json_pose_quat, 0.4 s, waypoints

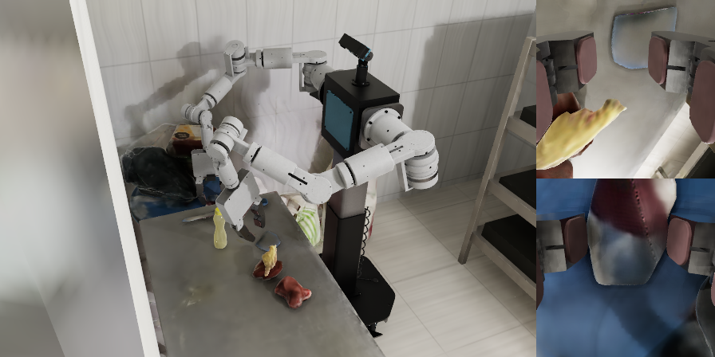R 543 -329 -144, 0 0 -100, 98 -21 0, 66. L 509 226 102, -31 -19 -93, -78 -50 36, 53. Camera 909 1477 1232, -28 -78 -56, -94 34 0
{"right": {"position": [0.543, -0.329, -0.144], "rotation": [0.002, 0.779, 0.627, -0.001], "gripper": 0.066}, "left": {"position": [0.509, 0.226, 0.102], "rotation": [0.162, 0.862, -0.473, -0.091], "gripper": 0.053}}

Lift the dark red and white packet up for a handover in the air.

{"right": {"position": [0.544, -0.328, -0.144], "rotation": [0.000, 0.681, 0.733, 0.000]}, "left": {"position": [0.508, 0.223, 0.101], "rotation": [0.164, 0.859, -0.476, -0.090]}}
